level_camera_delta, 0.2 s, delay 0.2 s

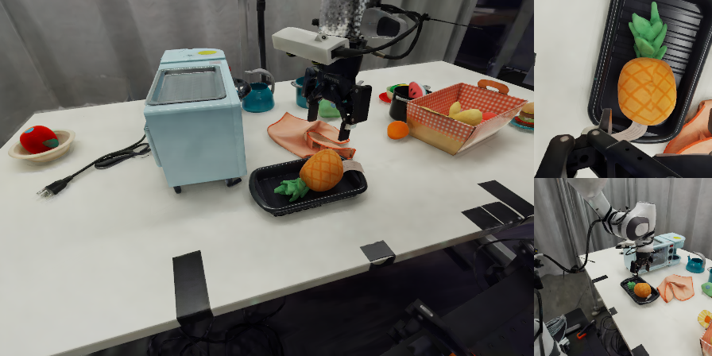R 108 255 462, -8 100 -4, -51 0 86, 88. Camera 399, -2 63 78, 100 3 0

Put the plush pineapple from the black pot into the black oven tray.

done
